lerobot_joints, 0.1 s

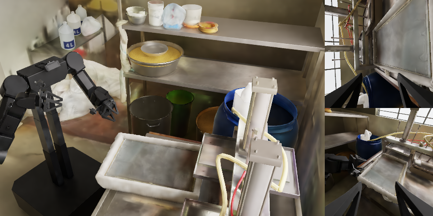R joints -43 46 6 -132 -79 -2 67, 479 -169 460, 65 73 -21, 76 -63 14, 59. L joints 33 -8 -21 120 -14 -61 -75, 589 81 272, 92 -9 -38, -38 -11 -92, 59. Torso joints 60. Base. Camera 1585 -854 1246, -48 67 -56, 81 58 0
{"right_j1.pos": -43.4, "right_j2.pos": 46.3, "right_j3.pos": 5.9, "right_j4.pos": -131.7, "right_j5.pos": -78.6, "right_j6.pos": -1.6, "right_j7.pos": 66.9, "right_grip.pos": 59, "left_j1.pos": 32.9, "left_j2.pos": -8.0, "left_j3.pos": -21.0, "left_j4.pos": 119.9, "left_j5.pos": -14.4, "left_j6.pos": -60.9, "left_j7.pos": -74.8, "left_grip.pos": 59, "t1.pos": 60.0, "forward.pos": 0.0, "left.pos": 0.0, "turn_left.pos": 0.0}

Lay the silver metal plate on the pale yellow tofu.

{"right_j1.pos": -43.4, "right_j2.pos": 46.3, "right_j3.pos": 5.9, "right_j4.pos": -131.7, "right_j5.pos": -78.6, "right_j6.pos": -1.6, "right_j7.pos": 66.9, "right_grip.pos": 59, "left_j1.pos": 31.6, "left_j2.pos": -8.0, "left_j3.pos": -20.9, "left_j4.pos": 119.9, "left_j5.pos": -13.2, "left_j6.pos": -61.8, "left_j7.pos": -75.3, "left_grip.pos": 60, "t1.pos": 60.0, "forward.pos": 0.0, "left.pos": 0.0, "turn_left.pos": 0.0}
